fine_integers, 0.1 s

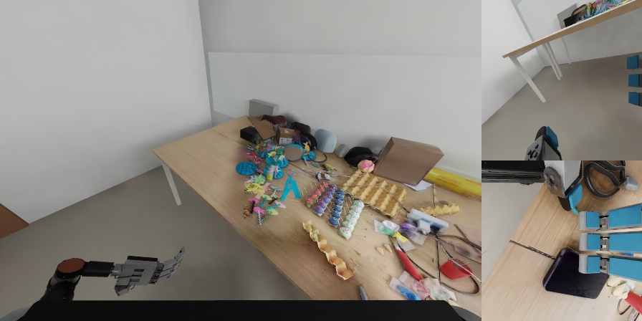R 148 -485 8, 0 -16 -99, -64 76 -13, 12, tips -98 -75 128, -87 -93 123, -63 -110 120, -37 -126 116. L 457 433 -93, 88 28 -37, 28 -96 -5, 144, tips -104 36 147, -157 205 127, -127 221 126, -94 234 127. Base. Camera 123 1 729, 81 0 -58, 0 -100 0
14829,-48450,798,10453,-29006,2340,1235,-9835,-7494,12821,-8711,-9294,12273,-6294,-11040,12000,-3728,-12551,11616,45687,43264,-9257,-24326,-3024,-16263,14442,-10412,3556,14709,-15692,20463,12701,-12658,22111,12627,-9448,23448,12680,0,0,0

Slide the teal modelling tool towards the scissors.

14432,-48128,823,10456,-29007,2331,1425,-9865,-7504,12813,-8668,-9227,12212,-6246,-10958,11926,-3732,-12557,11620,45670,43263,-9268,-24327,-3036,-16260,14449,-10446,3557,14707,-15694,20467,12699,-12661,22116,12624,-9453,23456,12676,-7,4,2
